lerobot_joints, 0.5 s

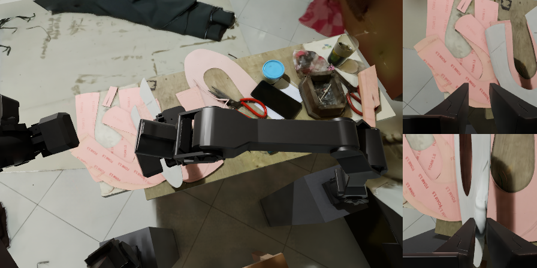R joints 69 116 112 -66 14 61, 204 108 182, 34 23 -91, 13 -97 -20, 7. L joints 19 77 92 -86 21 16, 262 333 284, 41 -24 -88, -7 -97 23, 17. Camera 12 102 750, 35 -11 -93, -30 -95 0
{"right_j1.pos": 69.1, "right_j2.pos": 115.5, "right_j3.pos": 111.8, "right_j4.pos": -65.7, "right_j5.pos": 13.8, "right_j6.pos": 61.1, "right_grip.pos": 8, "left_j1.pos": 18.6, "left_j2.pos": 76.8, "left_j3.pos": 92.1, "left_j4.pos": -85.8, "left_j5.pos": 20.7, "left_j6.pos": 16.0, "left_grip.pos": 20}

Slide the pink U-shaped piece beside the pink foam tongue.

{"right_j1.pos": 65.7, "right_j2.pos": 113.3, "right_j3.pos": 108.9, "right_j4.pos": -68.1, "right_j5.pos": 11.8, "right_j6.pos": 61.6, "right_grip.pos": 0, "left_j1.pos": 18.6, "left_j2.pos": 76.8, "left_j3.pos": 92.1, "left_j4.pos": -85.8, "left_j5.pos": 20.7, "left_j6.pos": 16.0, "left_grip.pos": 20}
